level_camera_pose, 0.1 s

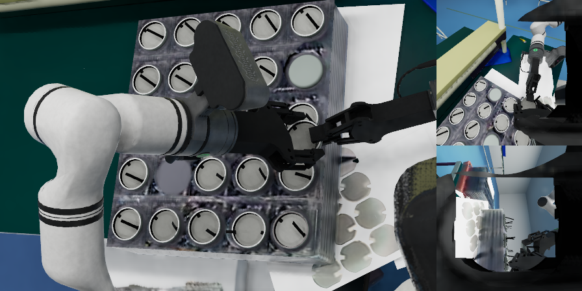R -200 766 262, -99 0 -14, 0 -100 0, 9. L -219 755 260, 40 90 17, 39 0 -92, 47. Camera 902, -38 87 30, 92 40 0
R450692315401500486500400500009 L445689315540590517539500408047

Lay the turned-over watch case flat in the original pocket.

R450692316401500486500400500031 L445689315540590517539500408041
